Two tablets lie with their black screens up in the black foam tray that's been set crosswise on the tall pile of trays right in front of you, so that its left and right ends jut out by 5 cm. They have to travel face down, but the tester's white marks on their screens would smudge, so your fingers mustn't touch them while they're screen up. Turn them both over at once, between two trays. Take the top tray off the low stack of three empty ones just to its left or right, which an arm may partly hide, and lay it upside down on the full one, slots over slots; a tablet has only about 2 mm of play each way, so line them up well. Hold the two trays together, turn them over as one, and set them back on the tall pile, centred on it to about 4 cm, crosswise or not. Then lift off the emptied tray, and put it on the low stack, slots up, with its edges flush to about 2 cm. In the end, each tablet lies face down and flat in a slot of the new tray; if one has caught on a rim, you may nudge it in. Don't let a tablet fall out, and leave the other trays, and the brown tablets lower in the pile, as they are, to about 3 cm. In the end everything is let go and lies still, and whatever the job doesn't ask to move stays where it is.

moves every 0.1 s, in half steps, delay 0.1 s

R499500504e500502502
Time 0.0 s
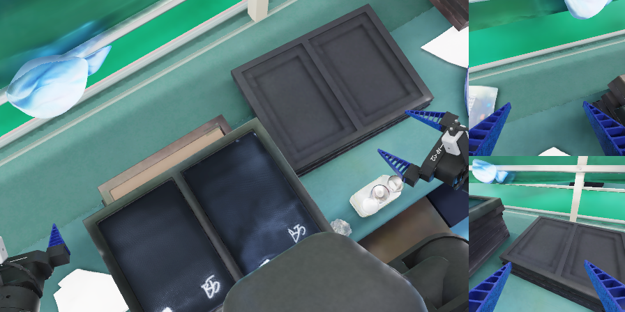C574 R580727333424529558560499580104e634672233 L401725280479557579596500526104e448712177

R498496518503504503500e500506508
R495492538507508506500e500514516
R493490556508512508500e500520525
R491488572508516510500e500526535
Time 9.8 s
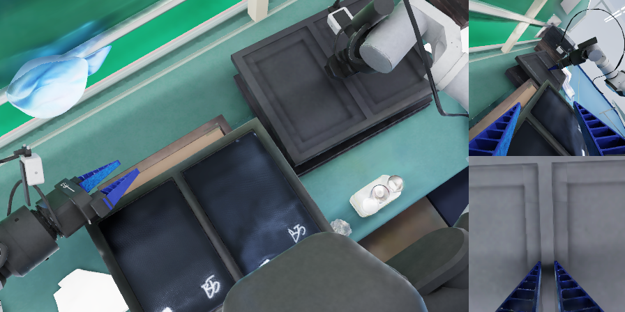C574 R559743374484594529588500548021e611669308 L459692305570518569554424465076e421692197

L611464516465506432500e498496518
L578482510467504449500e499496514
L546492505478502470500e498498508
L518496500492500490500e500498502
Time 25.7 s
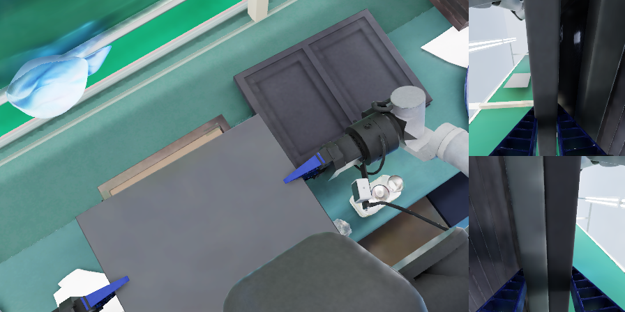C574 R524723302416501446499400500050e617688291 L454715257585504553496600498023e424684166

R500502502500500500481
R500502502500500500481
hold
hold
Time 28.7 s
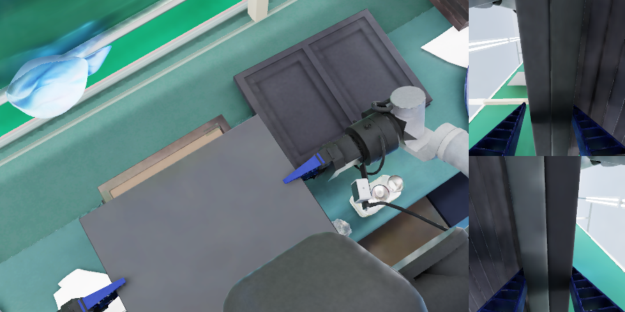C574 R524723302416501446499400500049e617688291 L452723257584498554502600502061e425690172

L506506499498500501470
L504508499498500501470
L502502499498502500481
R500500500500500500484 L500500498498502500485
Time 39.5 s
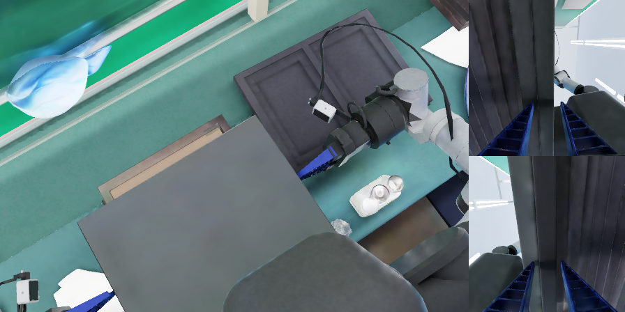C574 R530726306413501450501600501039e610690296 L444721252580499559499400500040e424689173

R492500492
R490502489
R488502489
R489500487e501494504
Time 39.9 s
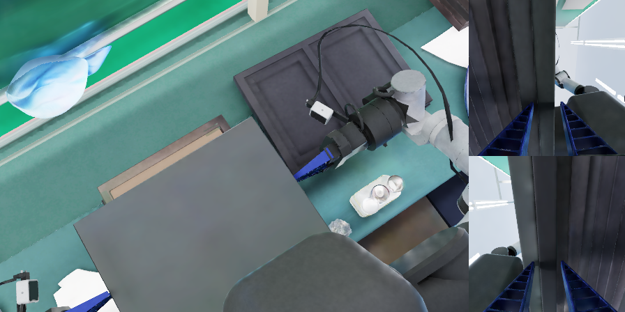C574 R528726306413502450501600501039e610690296 L444722252580500560500400500040e424689173

R500500500500500500500
R500500500 L504498501
L504498499
L504498501
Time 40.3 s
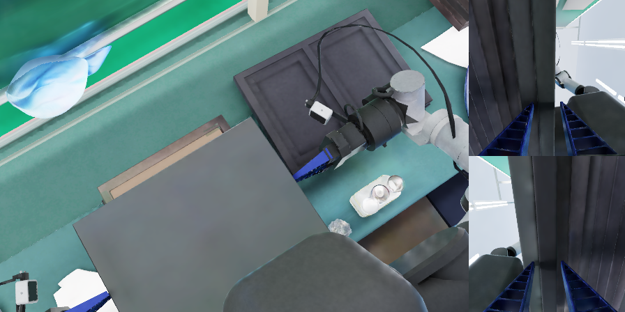C574 R528726306413502451502600501039e611689296 L444722252580500560500400500039e424689173

L504498501
R507500504 L513498505
R515500508 L520498509
R511500507 L517498506
R503500503 L505498497
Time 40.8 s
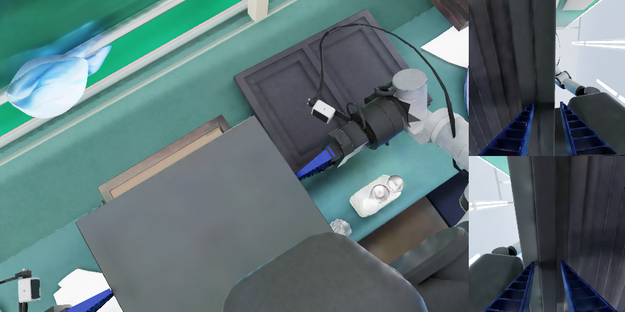C574 R530726307413502450502600500039e610689297 L445722253580500560500400500039e424689172

L496498493
L490500489
L491500494
L497494497
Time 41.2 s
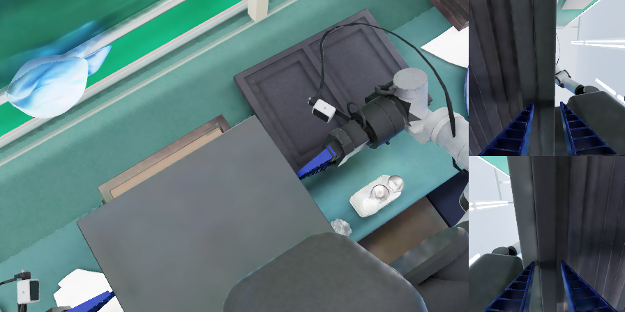C574 R530726307413502450502600500039e610689297 L444722252580500560499400500039e424689172

L500488498
Re505490503 L500484498
Re505490505 L498488500e491482496
L498488500e490482498
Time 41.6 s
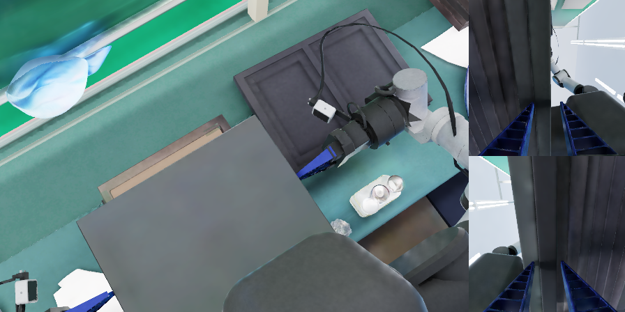C574 R530726307413501450501600500039e610689297 L444720252580499559499400500039e423688172

L500492498
L502490499
L500492498
L499490498
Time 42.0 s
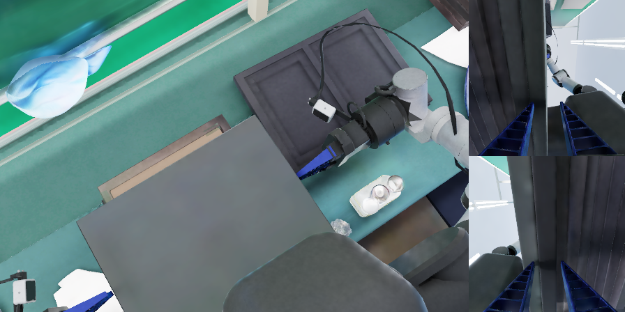C574 R530726307413502450502600500039e610688298 L444718252581499559499400500039e422686171

L498490500
L500490500
L500490498
L499490498
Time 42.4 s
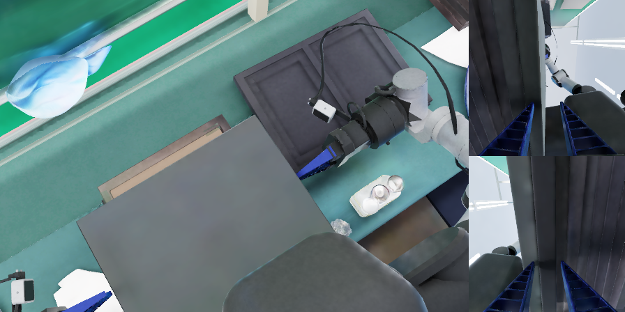C574 R530727307413502450502600500039e610688298 L444716252581499559499400500039e422685171

L502494500
L505498503
L504498501
Re503492503
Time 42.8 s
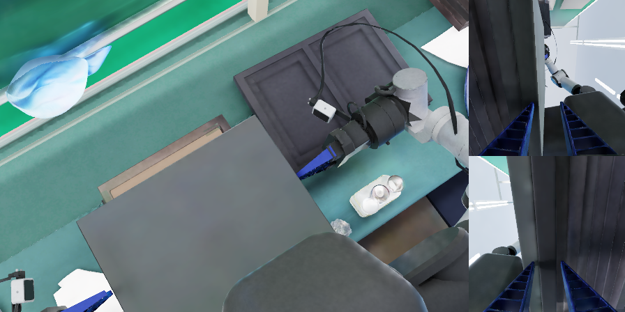C574 R530726307413502450502600500039e610688298 L445716252580500559500400500039e422684170

Re505492503
hold
hold
L506500501
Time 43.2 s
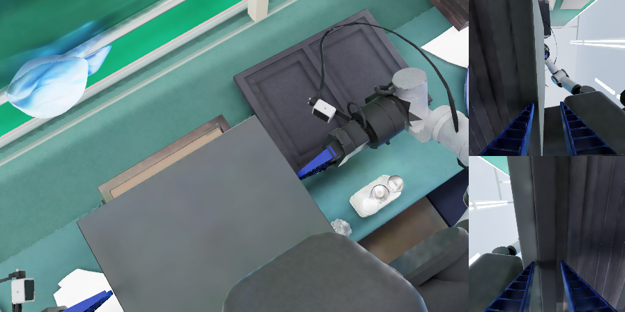C574 R530726307413502450502600501039e610687298 L445715252581499559499400500039e422684170

L509500504
L509500504
L500500500
R499498496 L500500500
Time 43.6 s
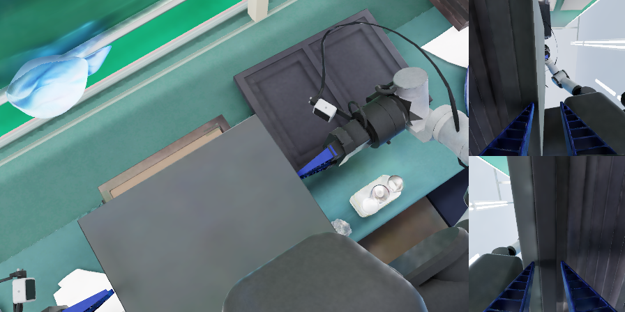C574 R530727307413502451502600501039e611687298 L445716253580500560500400500039e422684170

R499500496
R499500498
hold
R505500503 L509500504
R513500507 L514500510
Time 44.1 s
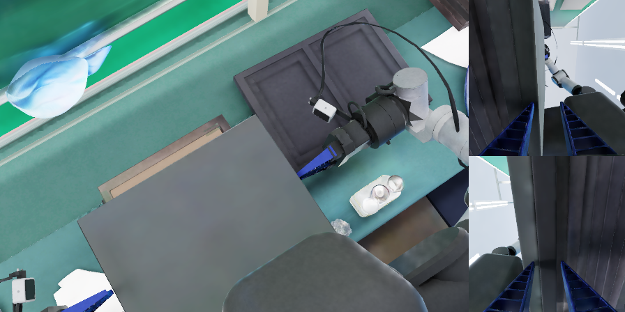C574 R530726307413502450502600501039e611687298 L445716253580500560500400500039e422684170

R505498503 L509500504
R497500497 L500500498
R498498491 L504500491
R504498484 L509500488
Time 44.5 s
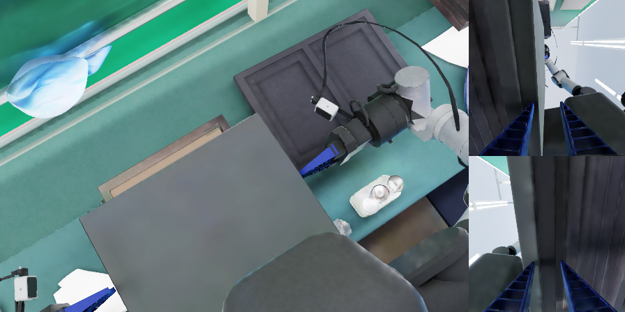C574 R531727308413502451502600501039e610687299 L446716253580500560500400500039e422684170

R499498498 L502500500
R491500512 L495500511
R488500516 L492500517
R496500501 L501500504
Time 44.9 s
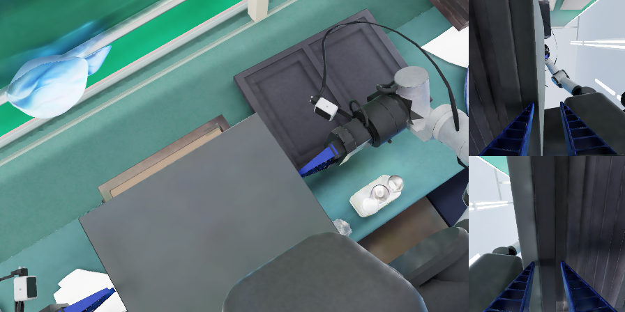C574 R531726308413502451502600501039e610687299 L445716254580500560500400500039e422684170

R505500489 L508500492
R505498489 L503500486
R501498494 L493500488
L488500491
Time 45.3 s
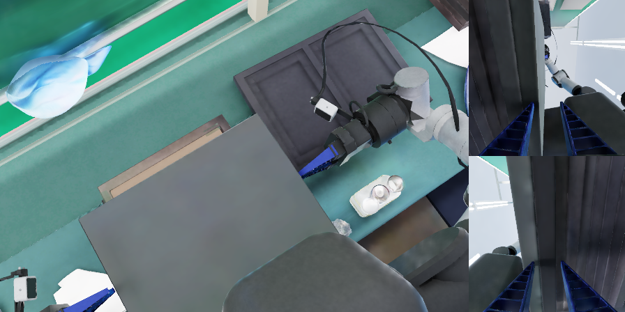C574 R531726307413502450502600500039e610687298 L445716253580499559499400500039e422684170

L491500496
L497504497
L498508500
L500512500
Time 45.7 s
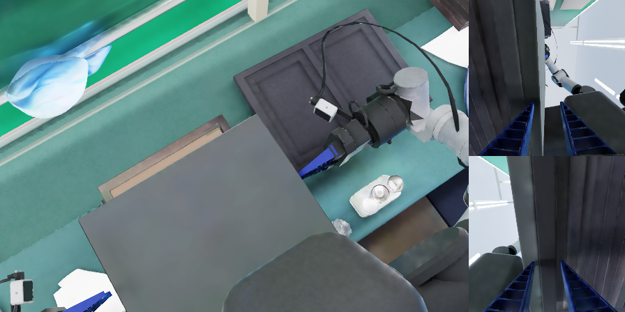C574 R531726307413502450502600500039e610687298 L444716252580499559499400500039e422684170

L500510500
L500510498
L500508498
L502508500
